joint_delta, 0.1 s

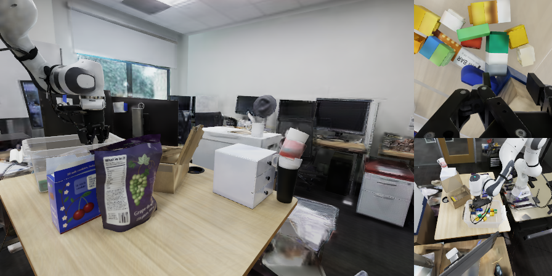R joints 36 14 -13 -123 6 137 92, 518 234 112, 0 1 -100, 95 31 0, 50. Camera 126 -591 351, 80 56 -21, 58 -82 4

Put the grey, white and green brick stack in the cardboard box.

R508500498485493516529499
